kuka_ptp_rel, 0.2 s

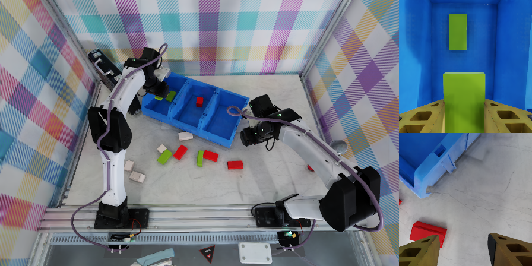R joints 22 78 62 -55 1 2, 276 -198 141, 31 10 -95, 34 -94 1, 44. L joints -13 130 127 -65 3 10, 513 179 139, 34 -13 -93, -39 -92 -2, 31. Camera -109 -2 852, 50 1 -87, -1 -100 -1

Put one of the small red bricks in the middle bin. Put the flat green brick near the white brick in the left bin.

R: GRIP(43.8)
L: PTP_REL {A1 0.64, A2 0.88, A3 -3.92, A4 3.51, A5 -0.03, A6 0.33}
L: GRIP(23.6)
